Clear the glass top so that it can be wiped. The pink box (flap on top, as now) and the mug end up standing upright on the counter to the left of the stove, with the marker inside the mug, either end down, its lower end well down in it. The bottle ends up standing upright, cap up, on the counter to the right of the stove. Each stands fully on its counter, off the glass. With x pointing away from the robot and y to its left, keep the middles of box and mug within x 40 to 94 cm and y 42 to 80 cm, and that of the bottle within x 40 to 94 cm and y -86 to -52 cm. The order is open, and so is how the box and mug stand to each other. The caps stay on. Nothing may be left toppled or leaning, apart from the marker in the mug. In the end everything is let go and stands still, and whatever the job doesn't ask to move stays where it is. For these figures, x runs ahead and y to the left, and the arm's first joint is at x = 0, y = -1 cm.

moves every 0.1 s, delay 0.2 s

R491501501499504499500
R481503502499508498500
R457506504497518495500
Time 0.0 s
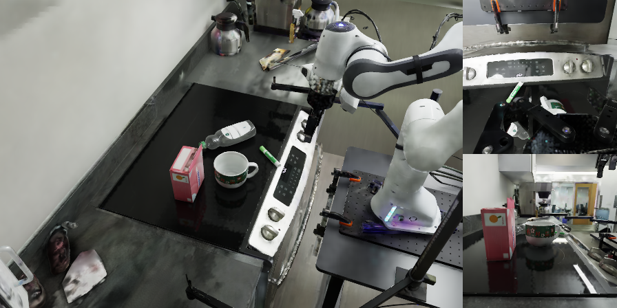C544 R558703477493600497461494408085e676617446

R436507505496526493500
R417510506494533490500
R404514507492537488500
R397517508490539488500
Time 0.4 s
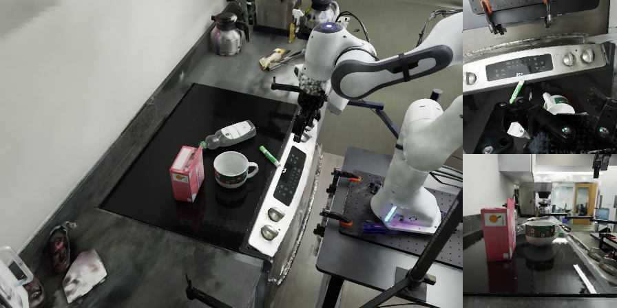C544 R550704478494600497446494416085e666612448

R393518509489540488500
R392518509488540490500
R393517508487541491500
R396515506486540492500
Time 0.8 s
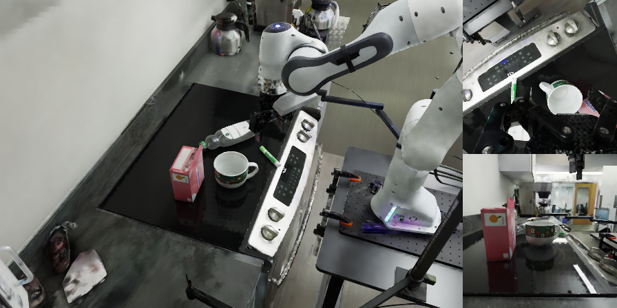C544 R520708481501599489415495447085e631605458

R398513505486540493500
R401511505485539494500
R404510505485538495500
R412509504486535495500
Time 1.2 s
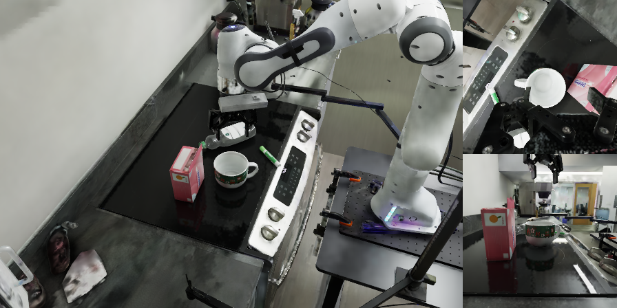C544 R492713483498597478401495485085e604611470

R419508505486532496500
R435506503489525497500
R449503502491520497500
R468500500494512497500
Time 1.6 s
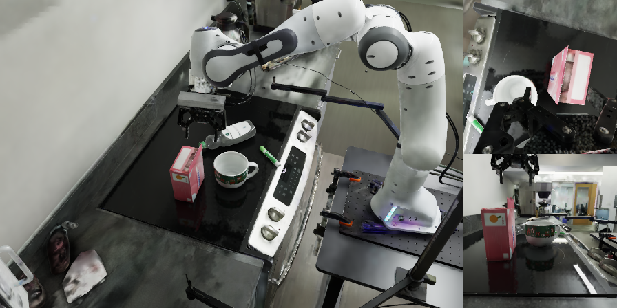C544 R469717485491594468402497518085e588620477

R482497497496507498500
R490496496497504498500
R495495496497503498500
R497495496497502498500
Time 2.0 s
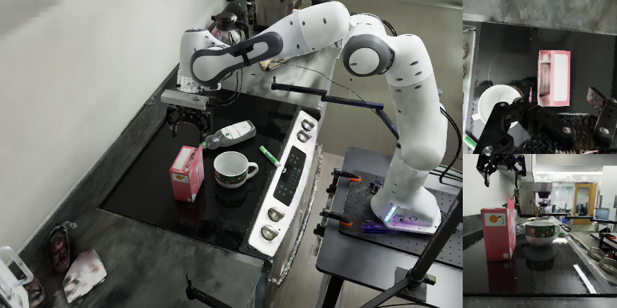C544 R461718486488593466404498527085e582626479

R498496497498502498500
R498498498
R498500498
hold
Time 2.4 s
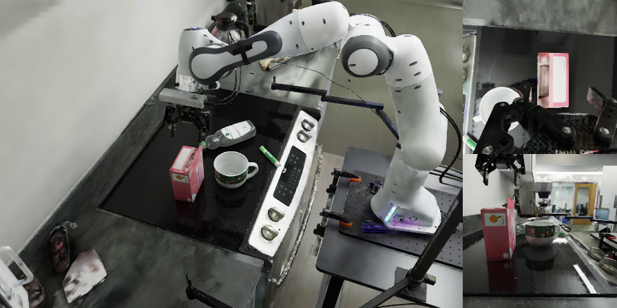C544 R461717485489593465404499529085e581626479

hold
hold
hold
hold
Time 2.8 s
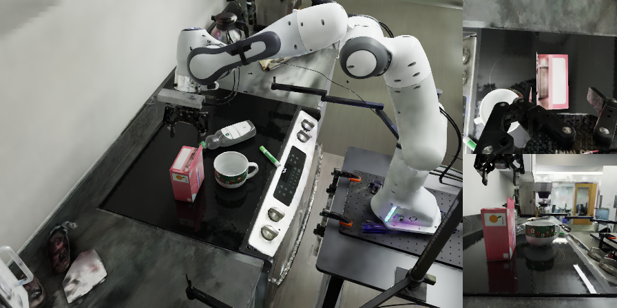C544 R460717485489593464404500529085e581627479

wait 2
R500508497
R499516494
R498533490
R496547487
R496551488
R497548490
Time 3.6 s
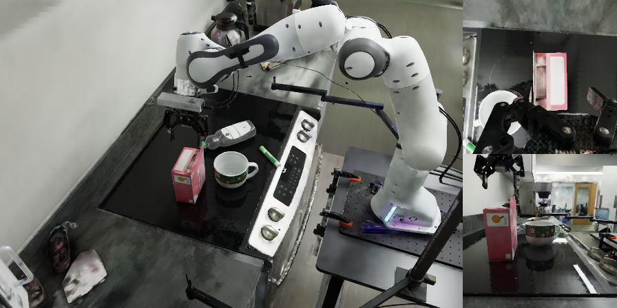C544 R460723483491593464404502529085e579629479

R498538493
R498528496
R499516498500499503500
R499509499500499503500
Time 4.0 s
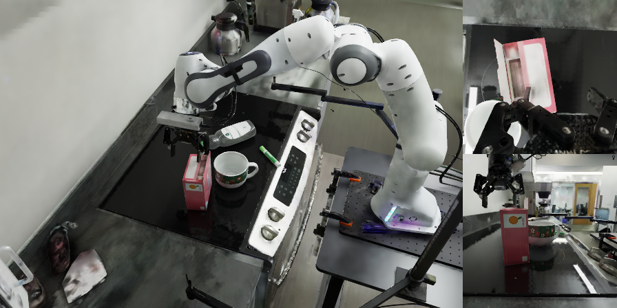C544 R459736480492593464405503530085e575632479

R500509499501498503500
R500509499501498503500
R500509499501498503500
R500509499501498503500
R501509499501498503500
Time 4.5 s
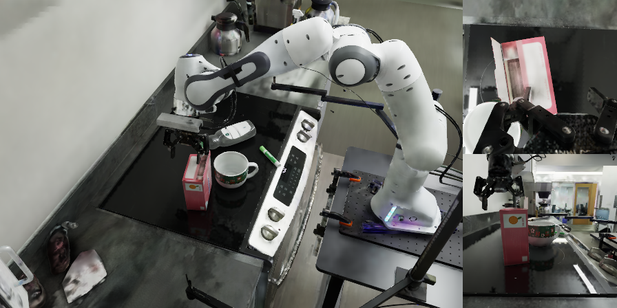C544 R459736480491593464405503530085e575633479

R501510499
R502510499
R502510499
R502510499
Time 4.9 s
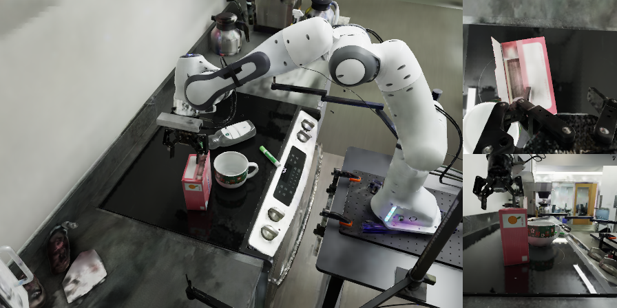C544 R459736480490593463405502530085e575632479

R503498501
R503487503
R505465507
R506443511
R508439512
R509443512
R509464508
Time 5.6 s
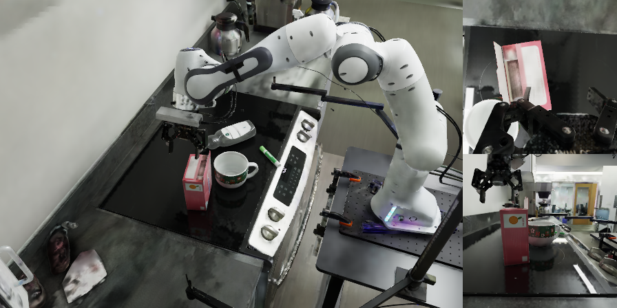C544 R458726482489593464404500529085e577630479

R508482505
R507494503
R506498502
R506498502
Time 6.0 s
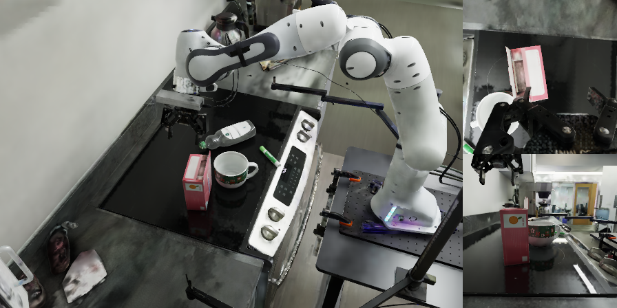C544 R459717483488593464404499528085e580627478

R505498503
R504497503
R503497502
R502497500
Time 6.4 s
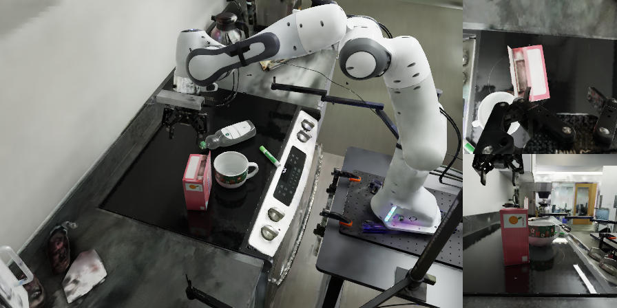C544 R460717483489592464404500528085e580627478

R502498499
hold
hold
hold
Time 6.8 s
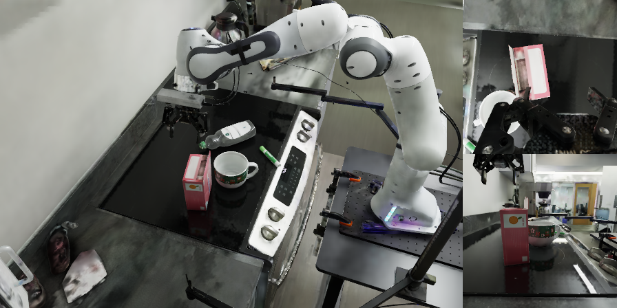C544 R460716484489593464404500528085e581627478

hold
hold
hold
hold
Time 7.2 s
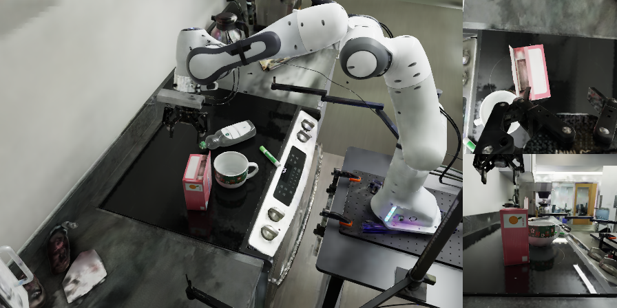C544 R460717483489593464404500528085e581627478

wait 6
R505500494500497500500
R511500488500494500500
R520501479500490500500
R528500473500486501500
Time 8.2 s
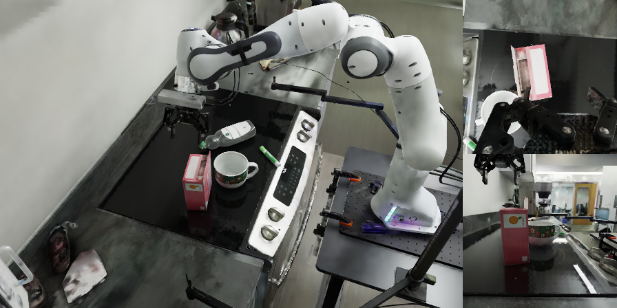C544 R461717482490593464404501528085e582626478

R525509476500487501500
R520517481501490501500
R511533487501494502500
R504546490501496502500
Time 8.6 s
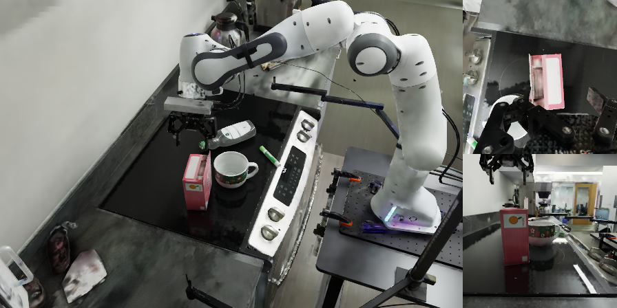C544 R468718474495593463402502518085e584623476

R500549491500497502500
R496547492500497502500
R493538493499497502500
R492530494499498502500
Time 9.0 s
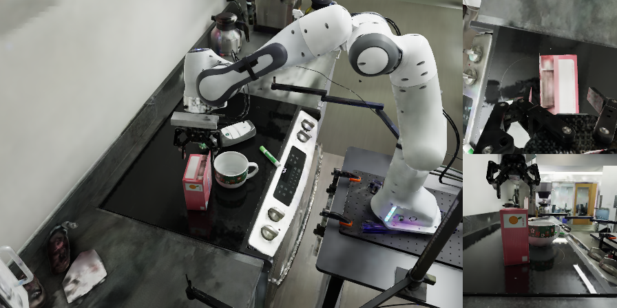C544 R471731472496593464401502516085e583624476

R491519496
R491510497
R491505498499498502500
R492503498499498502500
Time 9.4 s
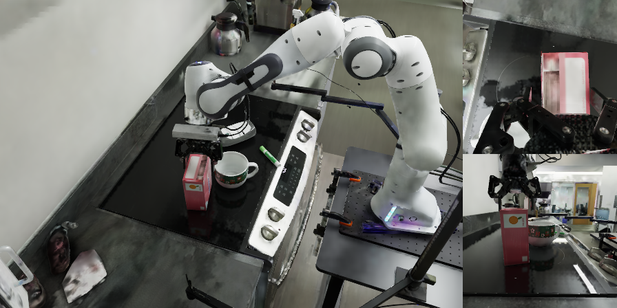C544 R471737471496593464401502515085e581626476

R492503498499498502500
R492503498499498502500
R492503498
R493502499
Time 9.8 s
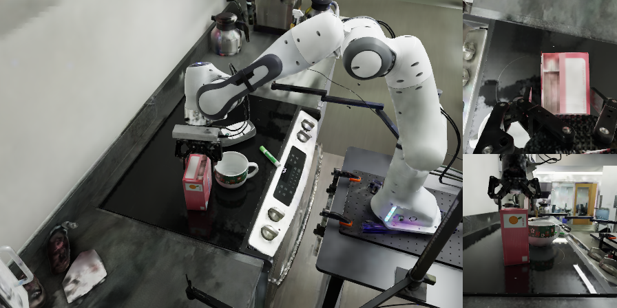C544 R471738470496593464401501514085e581626476

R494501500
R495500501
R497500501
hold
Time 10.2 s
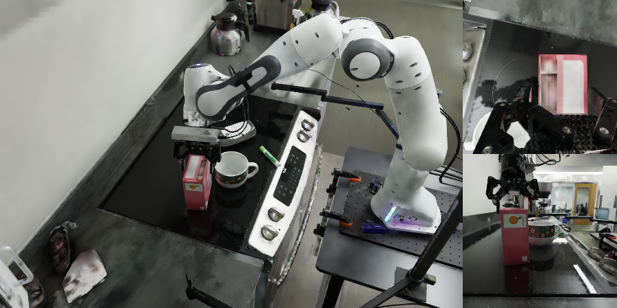C544 R469739470495593463401500513085e580627476

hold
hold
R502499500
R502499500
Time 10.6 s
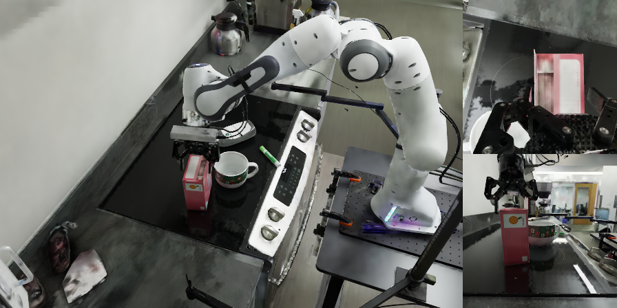C544 R469739470495593463401500514085e579627476

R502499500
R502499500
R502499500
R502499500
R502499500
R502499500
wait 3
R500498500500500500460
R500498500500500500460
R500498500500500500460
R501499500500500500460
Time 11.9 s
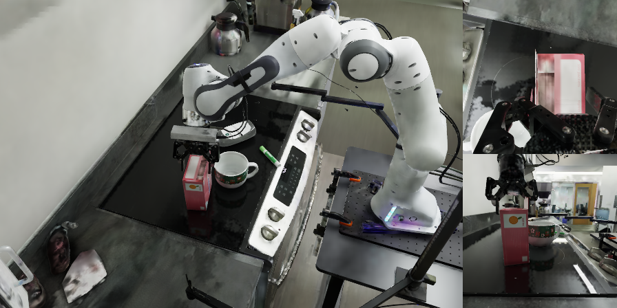C544 R469739470495593463401500513072e579627476

R501501500500500500460
R501501500500500500460
R501491500500501500460
R501482499
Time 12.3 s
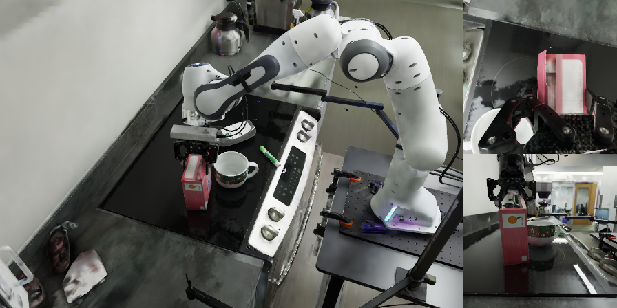C544 R469738470495593463401500513066e580627476

R496470494500503500490
R491461489500505500490
R477466474500511500490
R466475460500515500490
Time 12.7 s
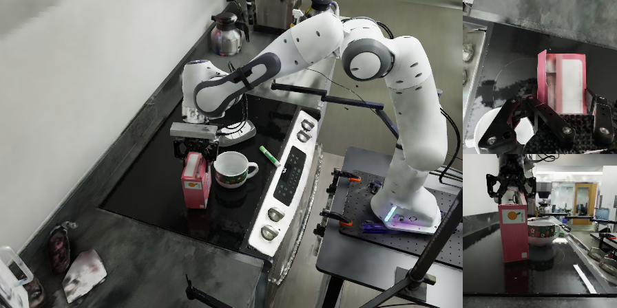C544 R468733470495593463401500514066e580626475

R454486445500520499490
R444495437501524500490
R435501435501526500490
R430506437501527501490
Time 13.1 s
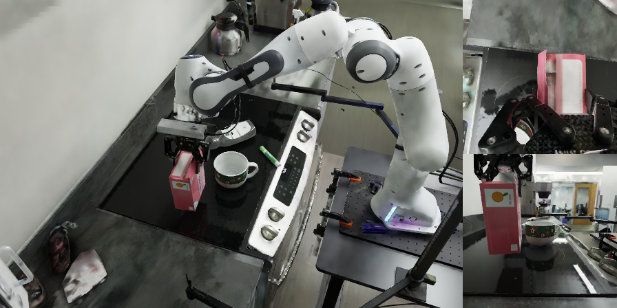C544 R459724455489592463405501530066e579627470

R428510440502527501490
R427512444502527501490
R429517448503526501490
R431521451503526501490
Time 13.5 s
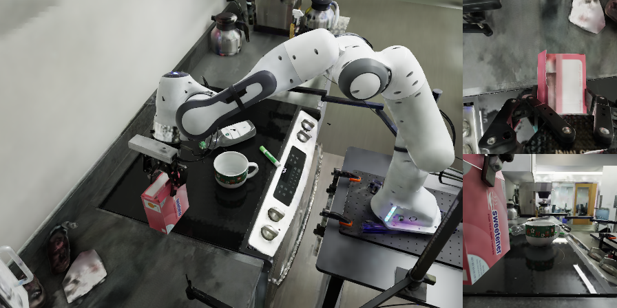C544 R443724434482592466415502553066e571635461

R439527460503522502490
R446532467502519502490
R459533482502513502490
R469531494502509502490
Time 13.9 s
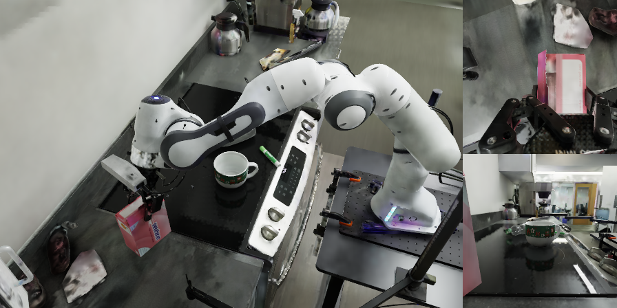C544 R429730418476593471428503569066e562648452

R478524502502506502490
R484518505502504502490
R487510505502504502490
R489505504502503502490
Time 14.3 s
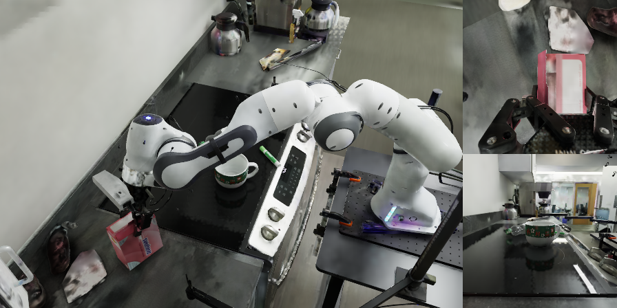C544 R424738416475593473431503573066e558659449

R490502504502503502490
R491502504502503502490
R492503504502503502490
R493504504502503502490
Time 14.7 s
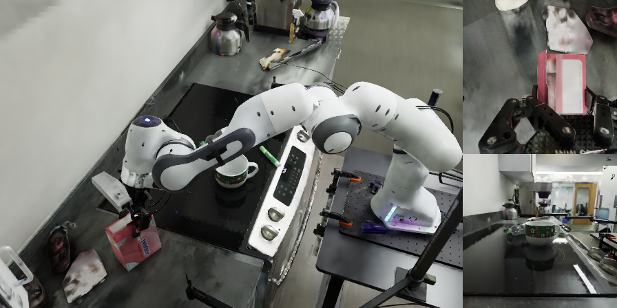C544 R423739416474593473432502573066e557661449

R493504503502503502490
R494503501
R496501500
R498500499
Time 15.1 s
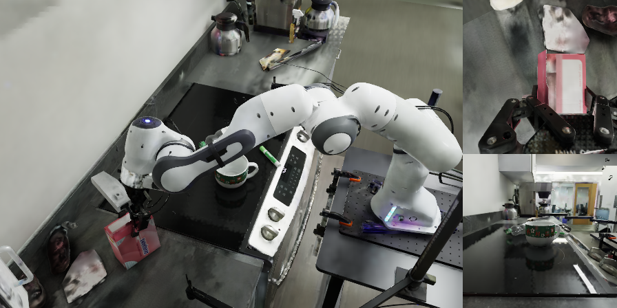C544 R422740417473593475434500575066e557661449

hold
hold
hold
hold
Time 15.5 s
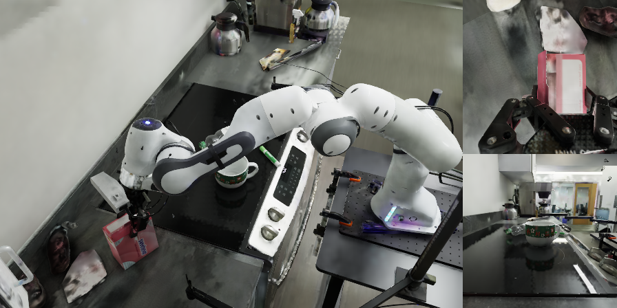C544 R421740417472593476434499575066e557662449

R501499500500499500520
R501499500500499500520
R501500500500499500520
R501500500500499499512
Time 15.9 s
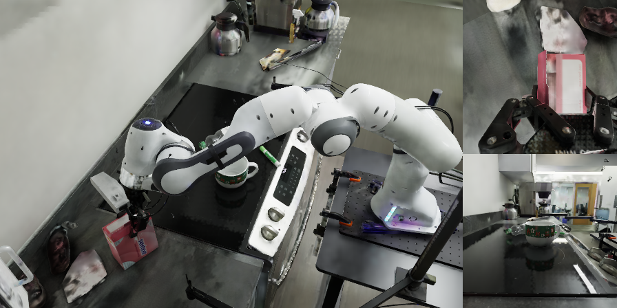C544 R421740417471593476434499575073e557662449

hold
hold
R502501500
R502501500
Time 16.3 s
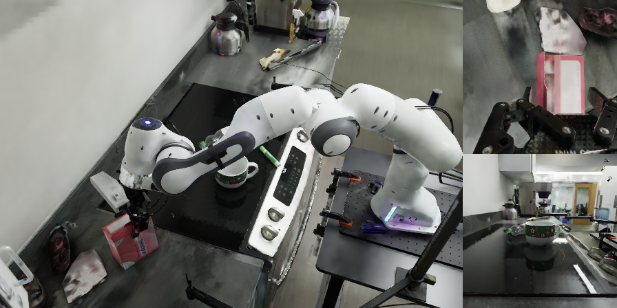C544 R420739417471593476434499575085e557662449

R502501500
hold
hold
hold
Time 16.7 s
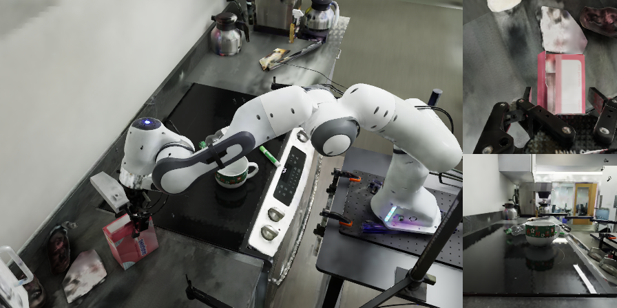C544 R421739417472593476434500575085e557662448

R501491502
R503481503
R506460506
R511442509
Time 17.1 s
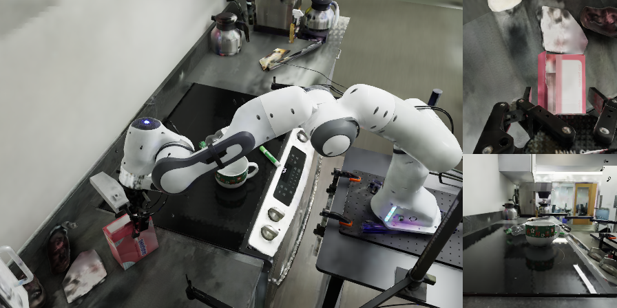C544 R421738417472593476434500575085e557661449

R520442518500497500500
R529450525500495499500
R547477540500489499500
R562498551499484498500
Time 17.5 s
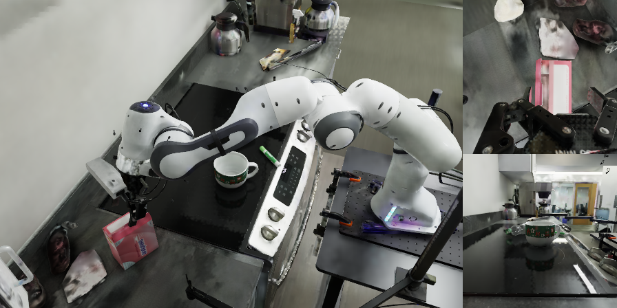C544 R421723420470592475432498573085e560654451

R574512558498479498500
R581517561496477499500
R586517560496477500500
R587515558496477500500
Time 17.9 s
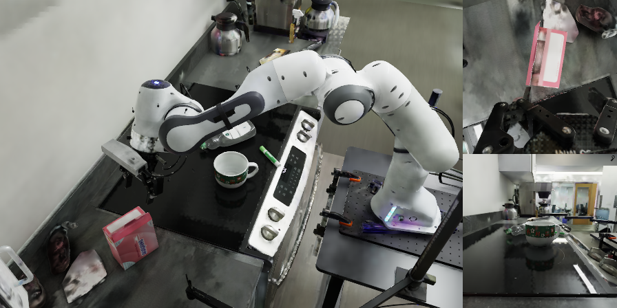C544 R434724438478593472419499559085e567641459

R587514557497477501490
R586514555497477501490
R587513555497476501489
R586512555496476501500
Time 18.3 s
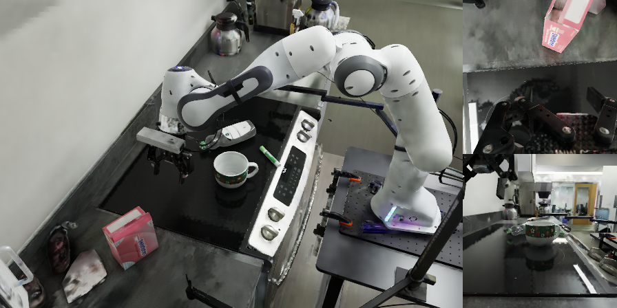C544 R451730456485593466408500540079e574631468

R585509555496476501493
R583507554496477501500
R581505553496477501500
R579504554497477501500
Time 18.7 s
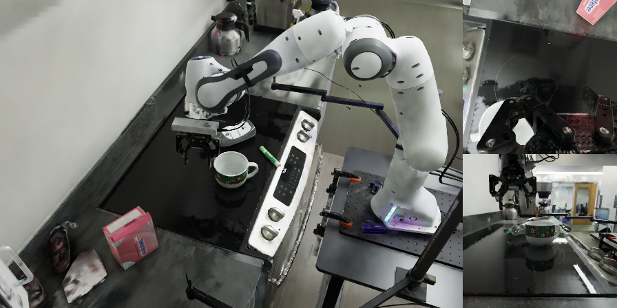C544 R475736479496592462401501511068e583624477

R576505553498478501500
R574508553499478500500
R569510549500479500500
R565512545500480500500
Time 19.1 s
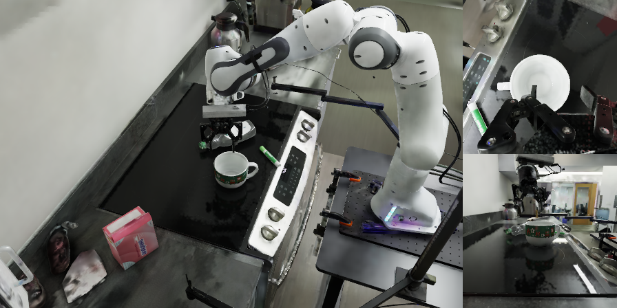C544 R495738498505591459401500488068e589622483

R560513540500482500500
R557514538499483500500
R553515535499483500500
R551516534499484500500
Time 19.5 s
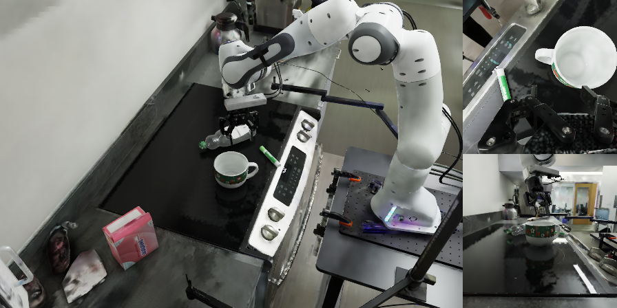C544 R510743513513591461405500469068e591621487

R548521533499484500500
R547526531499485500500
R538534519499489500500
R530541508500492500500
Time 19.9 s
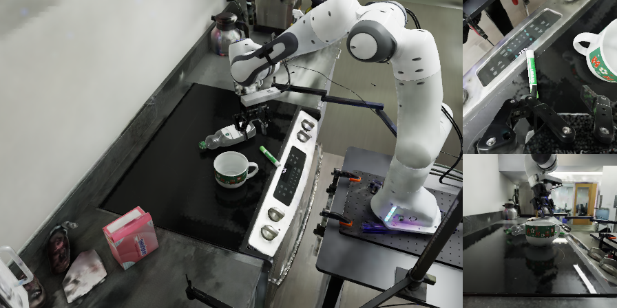C544 R522747524519591463411500455068e592622490

R520546498501495501500
R514548492501497501500
R511541491
R509533491
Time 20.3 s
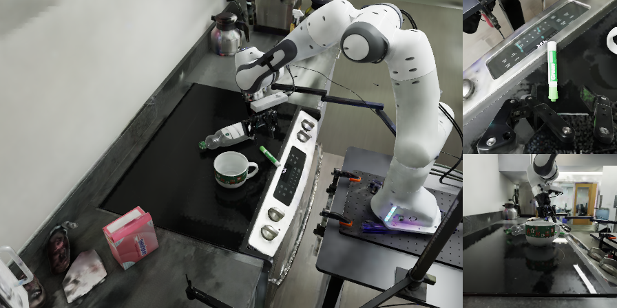C544 R530760528523590463414500448068e590626494

R506519493
R504509494
R503502495
R503500496
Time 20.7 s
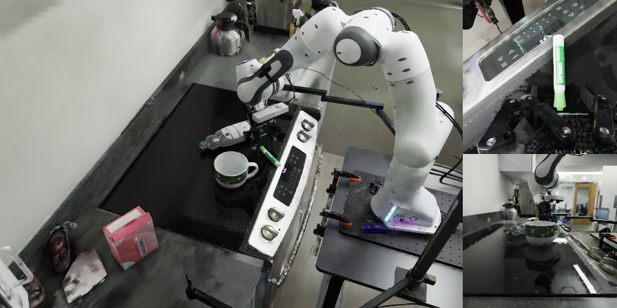C544 R531768527524590462415501447068e587629496

R503500496
R504499495
R504498495
R504496496
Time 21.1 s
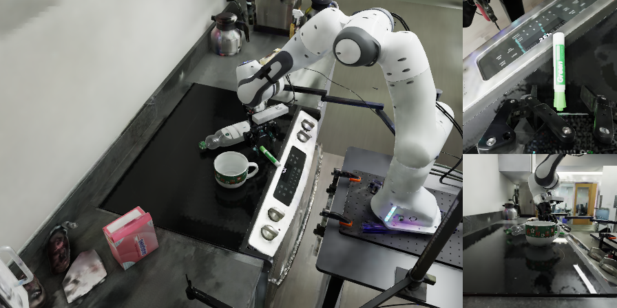C544 R531769527523590464415500447068e587629496

R502496498
R501497499
hold
hold
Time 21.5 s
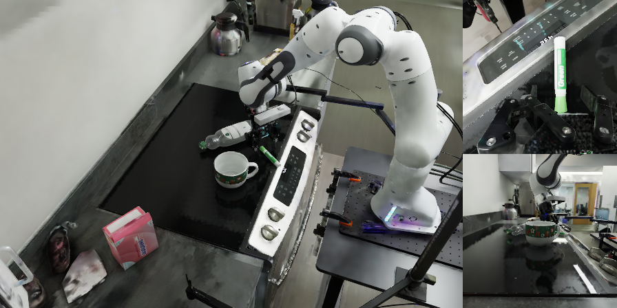C544 R532768526522591464415500447068e588628495

R499502500
R498502500
R498502500
R498502500
R499502501
R499502501
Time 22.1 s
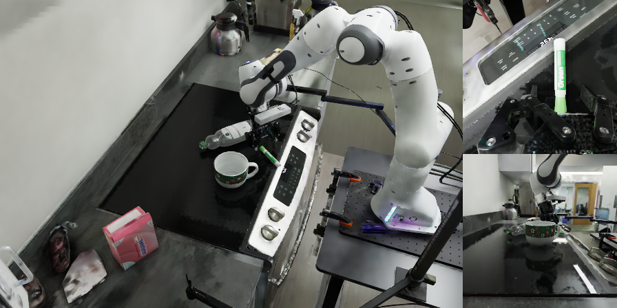C544 R532768525522591464415500447068e589627495

R499502501
R499502501
R499502501
R499502501
R499501502
hold
R499500502
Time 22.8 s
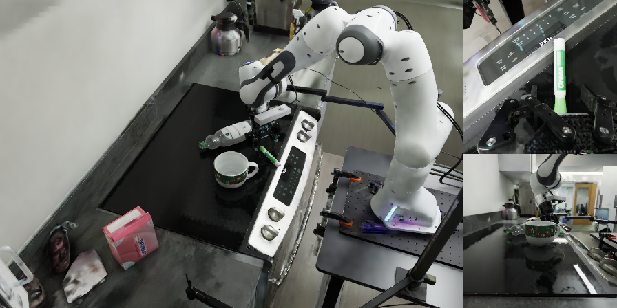C544 R532769525522591464415500448068e589628495

R499499502
hold
hold
hold
hold
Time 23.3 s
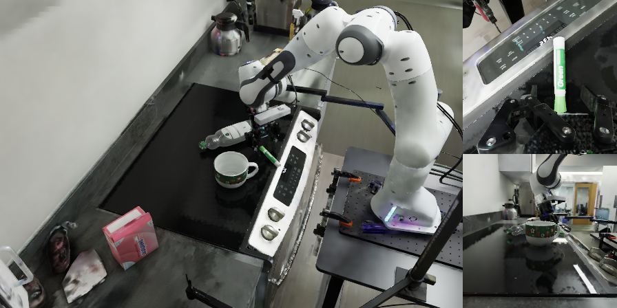C544 R532768526522591464415500448068e588628495

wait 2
R499499498500500500460
R498499498500500500460
R498499498500500500460
R499499498500500499460
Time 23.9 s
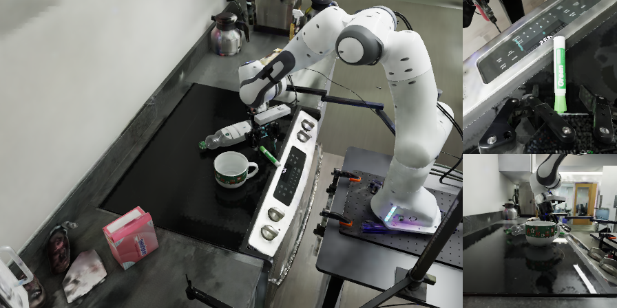C544 R532769526522591464415500448055e588628495

R499499498500500499460
R499499497500500499464
R499499497500500499473
R500499498500500499483
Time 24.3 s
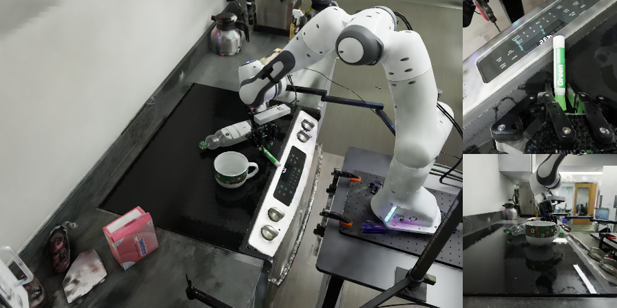C544 R532768526522591464415500447018e588628495

R501490499500501499484
R501480500500501499484
R499457499502496502490
R498436497505492504490
